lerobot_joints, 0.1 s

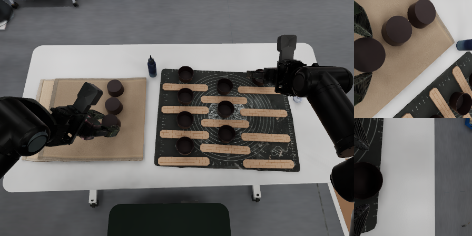R joints -58 -37 56 -51 -71 42 -10, 669 -357 44, 59 2 -81, 1 -100 -1, 84. L joints -30 52 -37 -112 59 67 3, 459 205 61, 38 -31 -87, -62 -79 1, 58. Camera 152 -1 854, 38 -3 -93, -2 -100 2
{"right_j1.pos": -57.6, "right_j2.pos": -36.9, "right_j3.pos": 55.9, "right_j4.pos": -51.3, "right_j5.pos": -70.9, "right_j6.pos": 42.0, "right_j7.pos": -10.0, "right_grip.pos": 90, "left_j1.pos": -30.3, "left_j2.pos": 52.4, "left_j3.pos": -37.1, "left_j4.pos": -111.5, "left_j5.pos": 59.3, "left_j6.pos": 66.5, "left_j7.pos": 2.6, "left_grip.pos": 62}

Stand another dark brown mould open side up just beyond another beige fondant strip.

{"right_j1.pos": -57.3, "right_j2.pos": -39.5, "right_j3.pos": 53.0, "right_j4.pos": -55.9, "right_j5.pos": -76.1, "right_j6.pos": 46.1, "right_j7.pos": -11.7, "right_grip.pos": 90, "left_j1.pos": -29.9, "left_j2.pos": 53.1, "left_j3.pos": -33.9, "left_j4.pos": -113.1, "left_j5.pos": 62.8, "left_j6.pos": 65.9, "left_j7.pos": 2.0, "left_grip.pos": 51}
